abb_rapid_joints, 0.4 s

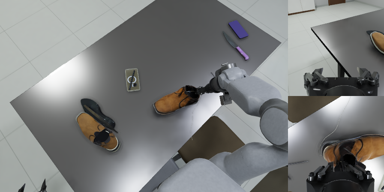R joints -65 -71 -10 118 -29 30 18, 339 -446 148, 30 2 -95, 31 94 12, 21. L joints 135 -28 -105 -113 -66 34 31, 416 455 132, 75 -30 -59, -36 -93 0, 88. Camera 146 36 1104, 33 -22 -92, -56 -83 0
T_ROB_R: MoveAbsJ [-64.6,-71.2,-10.5,117.7,-28.6,30.4,17.8], vmax, fine, tool0;
T_ROB_R: g_MoveTo 20.9;
T_ROB_L: MoveAbsJ [134.9,-28.1,-105.1,-113.2,-66.0,33.6,31.5], vmax, fine, tool0;
T_ROB_L: g_MoveTo 87.8;

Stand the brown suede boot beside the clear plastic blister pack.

T_ROB_R: MoveAbsJ [-61.9,-73.5,-10.4,116.3,-29.2,34.9,19.9], vmax, fine, tool0;
T_ROB_R: g_MoveTo 0.0;
